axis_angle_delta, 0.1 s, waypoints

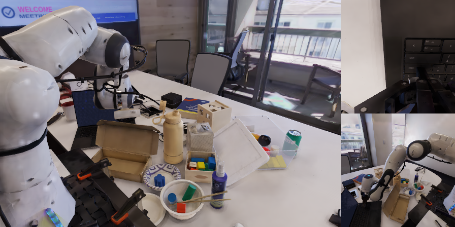R 554 481 26, 13 23 -97, -85 53 1, 0. Camera -17 -467 638, 63 63 -45, 70 -71 -2

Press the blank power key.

position: 0.8 0.4 2.2; rotation: -0.03 -0.95 0.33 1.0
